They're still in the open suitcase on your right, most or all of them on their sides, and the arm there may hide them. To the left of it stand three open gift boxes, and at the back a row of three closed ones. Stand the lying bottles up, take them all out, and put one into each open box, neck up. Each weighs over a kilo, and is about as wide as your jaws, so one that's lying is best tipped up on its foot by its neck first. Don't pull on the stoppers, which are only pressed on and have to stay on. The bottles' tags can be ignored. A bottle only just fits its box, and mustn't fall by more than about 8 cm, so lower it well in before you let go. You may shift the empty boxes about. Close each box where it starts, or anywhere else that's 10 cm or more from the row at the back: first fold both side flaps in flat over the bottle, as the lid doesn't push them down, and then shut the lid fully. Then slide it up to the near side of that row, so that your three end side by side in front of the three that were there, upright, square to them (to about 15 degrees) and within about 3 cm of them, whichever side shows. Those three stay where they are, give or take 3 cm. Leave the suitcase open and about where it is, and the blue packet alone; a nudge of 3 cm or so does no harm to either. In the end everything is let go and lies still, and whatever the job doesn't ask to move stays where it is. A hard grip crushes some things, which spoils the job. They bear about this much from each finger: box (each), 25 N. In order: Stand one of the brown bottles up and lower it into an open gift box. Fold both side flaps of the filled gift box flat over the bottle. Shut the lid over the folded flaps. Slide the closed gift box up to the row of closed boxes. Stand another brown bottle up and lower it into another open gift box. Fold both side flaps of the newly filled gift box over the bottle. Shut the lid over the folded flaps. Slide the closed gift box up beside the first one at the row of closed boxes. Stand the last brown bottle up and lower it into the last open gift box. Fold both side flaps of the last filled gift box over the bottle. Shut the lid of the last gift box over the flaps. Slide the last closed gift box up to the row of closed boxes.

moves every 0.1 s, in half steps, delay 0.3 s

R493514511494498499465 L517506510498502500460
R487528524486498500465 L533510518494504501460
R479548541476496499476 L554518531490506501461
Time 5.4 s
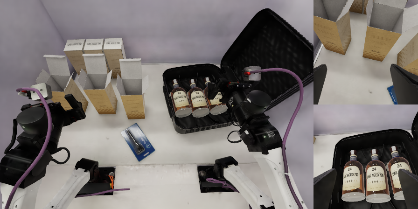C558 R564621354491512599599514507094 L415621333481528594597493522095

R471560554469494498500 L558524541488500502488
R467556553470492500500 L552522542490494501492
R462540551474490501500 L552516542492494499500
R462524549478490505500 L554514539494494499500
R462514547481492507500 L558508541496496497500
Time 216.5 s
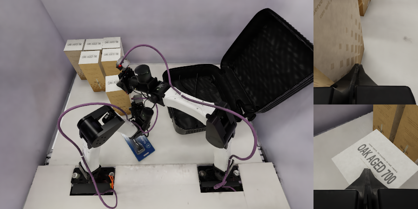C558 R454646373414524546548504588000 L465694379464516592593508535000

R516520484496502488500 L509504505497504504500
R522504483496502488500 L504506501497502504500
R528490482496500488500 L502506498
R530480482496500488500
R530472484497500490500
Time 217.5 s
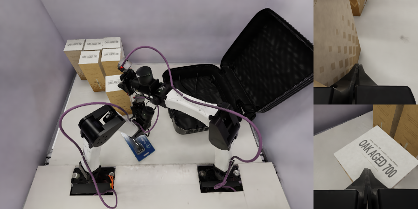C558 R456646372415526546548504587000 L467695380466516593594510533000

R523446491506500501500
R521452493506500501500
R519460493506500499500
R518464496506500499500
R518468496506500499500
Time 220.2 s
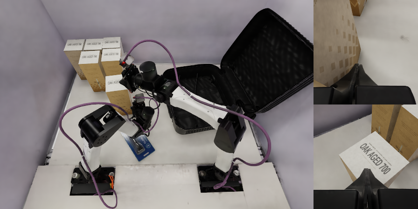C558 R459638370415525546548502588000 L467695380466516593594510533000

hold
hold
R517494490500500500540 L498498502
R534492481500500500540 L497498504
R560486468500500500540 L495498507
R579458455505500505540 L493498507
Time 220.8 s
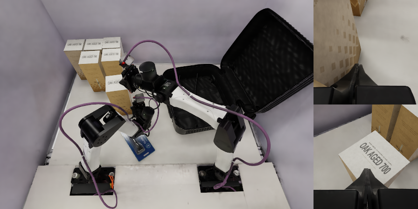C558 R459639370415525546548502588003 L467695380466516592594510533000

R584428451509500511540 L489498509
R586418448512500513538 L485498510500502500500
R582428449511498511517 L481498511500504498500
R578448452509498507510 L481498511
R578460452507498505500 L475502507
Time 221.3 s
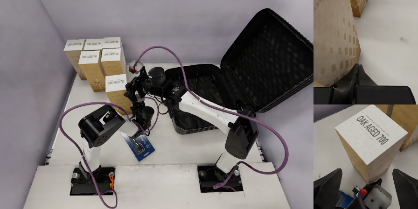C558 R471643365417530546549503587081 L467694381465516592594509534000

R580464449506496503500 L469504506498506502500
R582470449 L458504505
R558474462 L442506507
R531480474 L424506508497498504500
R508492483 L412508509497496504500
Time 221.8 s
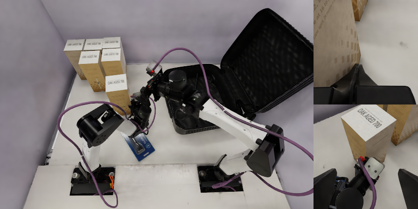C558 R486636357416526548550503587094 L466693382469515594595506531000

R502502488 L410508510497496504500
R503500490 L417510511497496504500
R503498492 L420512508495498505500
R503498492 L418514507495498507500
R503494492 L414514503493496507500
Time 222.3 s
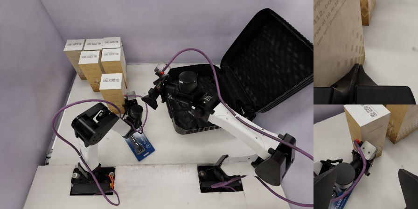C558 R491634354415524547549502587094 L457693384470514594595506530000

R503492494 L410514504493496509500
R503490496 L409514502493494509500
R502492500 L411514501493494509500
L411514499493494509500
L411514497493494509500
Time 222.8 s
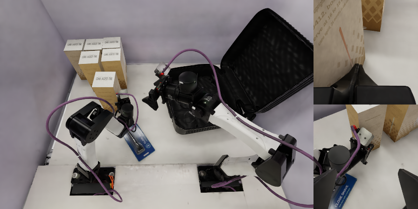C558 R492634354415526547549502587094 L448693386472515595596505527000

L415514495493492509500
L425514494493492509500
L432512491493490507500
L438512488493490507500
L438514488493488507500
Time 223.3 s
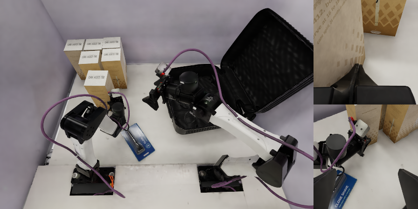C558 R492633353415525547548501587094 L438693388473515595596505526000

L438514488493486507500
L436514486493486507500
L435516484493484507500
L435516484493484507500
L439516484493484509500
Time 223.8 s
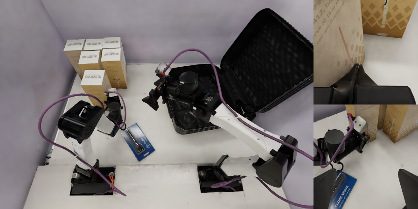C558 R492633353415525547548501587094 L435693389474515595597505526000

L445516483493484509500
L449516482493486509500
L451516482493486507500
L451516482493486507500
L451516482493486507500
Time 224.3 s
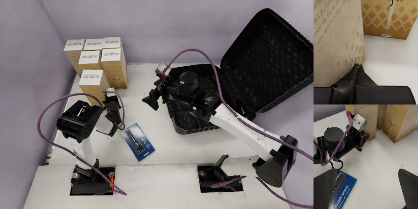C558 R492633353415525547548501587094 L433693389473515595596505526000

L453514482493486507500
L462514485493486507500
L476512489495490507500
L489508493495494505500
L497506494
L498506496
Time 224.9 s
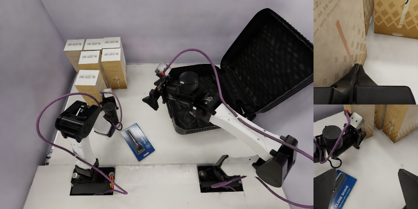C558 R492633353415525547548501587094 L427694388469516594595507530000

L498506496
L498506496
L502504498
hold
L504502499
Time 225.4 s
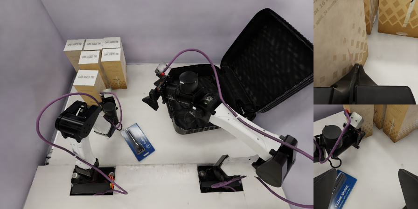C558 R492634353415525547548501587094 L426694387467516593594508532000

L504500501
L504500501
L504500501
L504500501
L504500501
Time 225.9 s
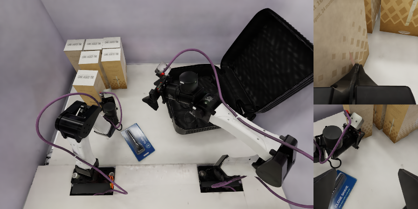C558 R492633353415525547548501587094 L426695387466517593594509532000

L504498501
L507496505502506500500
L509496509504512499500
L498496512504514499500
L488496516504516498500
L470496520504514498500
L456494522504512498500
L448494521506512497500
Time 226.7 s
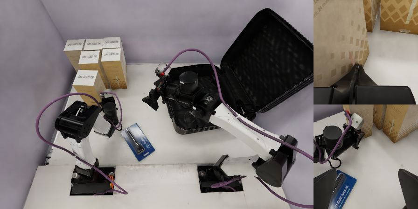C558 R492633353415525547548501587094 L426695387467518593594511531000

L450492521506512497500
L454492522506514497500
L458492522508516497500
L459492524508518497500
L459490525508516497500
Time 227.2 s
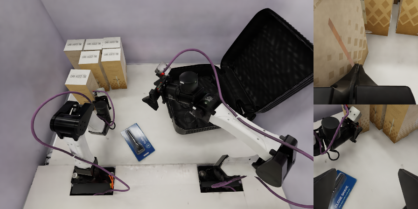C558 R492633353415525547548501587094 L415696389468519593595512531000

L459488527508516497500
L461488529510516497500
L474486530510516497500
L478484529510512499500
L483480526512510498500
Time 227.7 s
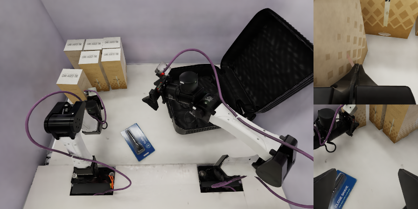C558 R492633353415525547548501587094 L405697390470521593595511528000

L483480526512508498500
L481478525512506498500
L479476525514504498500
L477476523514504498500
L477476523514502500500
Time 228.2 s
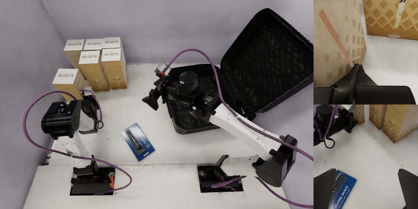C558 R492633353415525547548501587094 L400698391471522593596511527000

L479474523514504500500
L485474524514504500500
L489474524514504500500
L491474523514504500500
L493474523514504500500
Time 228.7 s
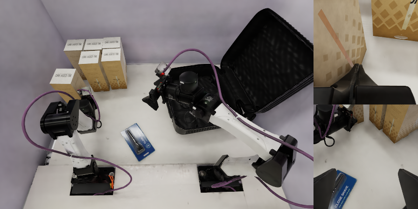C558 R492633353415525547548501587094 L397698391470523593595510528000

L493474523514504500500
L495472521514504500500
L498472516514504500500
L502472514514504500500
L506474513512504500500
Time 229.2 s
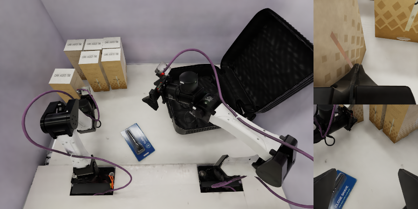C558 R492633353415525547548501587094 L396698392470522593595510529000

L507474511512504500500
L507476509510504499500
L507484507506504499500
L506492503
L506496501
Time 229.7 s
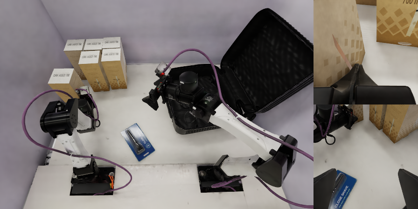C558 R492633353415525547548501587094 L395697393470519594595510528000

L506498499
L506498499
L506498499
L506498499
L506500499
L506506499
L506510497
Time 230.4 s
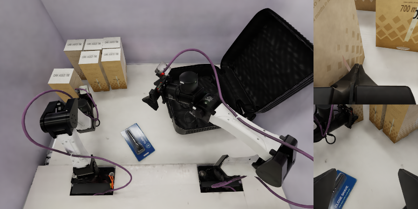C558 R492633353415525547548501587094 L395695394471517594596509528000

L504512498
L504512498
L516512496496504499500
L525512493498506496500
L545512488498512496500
L566512483497520494500
L577512474497524492500
L583506469497528490500
L567502453494528489500
L553502439490530487500
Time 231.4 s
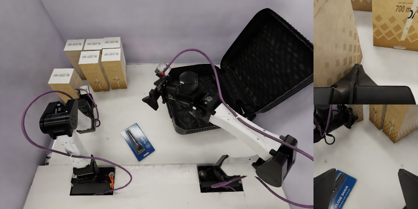C558 R492633353415525547548501587094 L398694393473517595596509526000

L540508422484530486500
L529518414478530485500
L512530418474528485540
L503540427472526485540
L487550445470526488540
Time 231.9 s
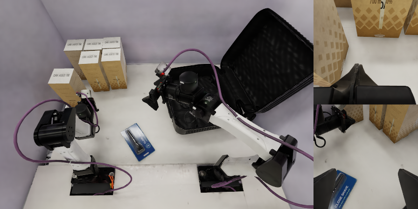C558 R492633353415525547548501587094 L405690384485518597599505514000

L478556456470524490524
L474554467473524493520
L480540482479524495511
L487526492485524496500
L503526496487522496500
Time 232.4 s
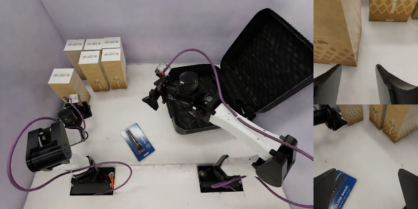C558 R492633353415525547548501587094 L395690374490527596600501510056

L509530495487520496500
L509532495487518496500
L503530494489516495500
L501528494489514495500
L503528496489514493500
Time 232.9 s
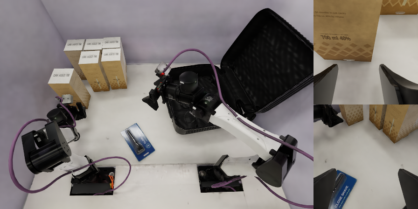C558 R492633353415525547548501587094 L389691372495531595600501505062

L506528497491514493500
L506528497491512493500
L509528495491512493500
L514526496491512495500
L518524500493512495500
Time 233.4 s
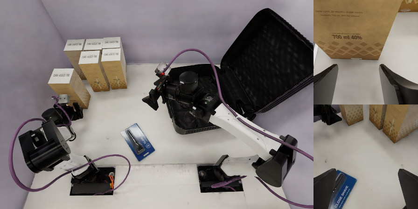C558 R492633353415525547548501587094 L385691372496533594600501504062

L520524499493512495500
L520524499493512495500
L520524499493510495500
L516520500495508495500
L512512498498506496500
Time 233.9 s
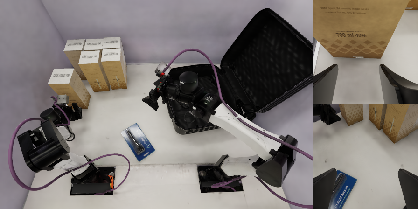C558 R492633353415525547548501587094 L384692372497534594600501503062

L510504501
L506500501
hold
hold
hold
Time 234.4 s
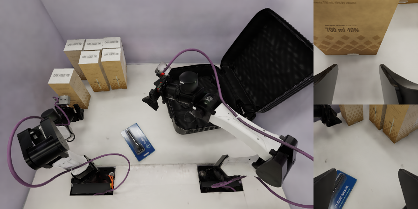C558 R492633353415525547548501587094 L386695372502536593600498499062

L493500505
L485500510
L473500522
L463498529
L467498528
L475498521
L486500516
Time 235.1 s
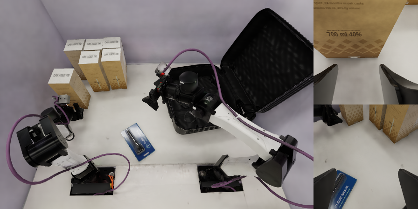C558 R492633353415525547548501587094 L385695374502536593600498498062

L492500515
L494500531
L496500547
L496500565
L498494581
